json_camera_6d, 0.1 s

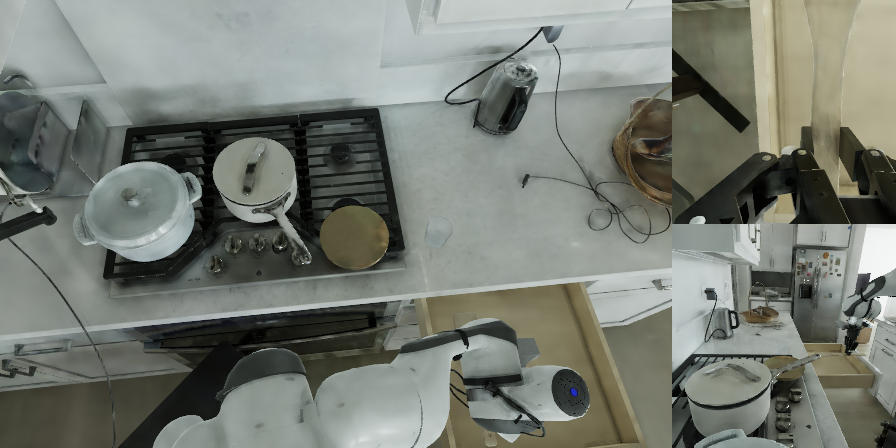R 335 386 983, -9 36 93, 100 -1 10, 23. Camera 1050, 0 -46 -89
{"arm": {"position": [0.335, 0.386, 0.983], "rotation": [-0.042, -0.934, 0.354, 0.995, -0.008, 0.097], "gripper": 0.023}}

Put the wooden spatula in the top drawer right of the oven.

{"arm": {"position": [0.337, 0.399, 1.016], "rotation": [-0.077, -0.939, 0.336, 0.994, -0.045, 0.104], "gripper": 0.000}}
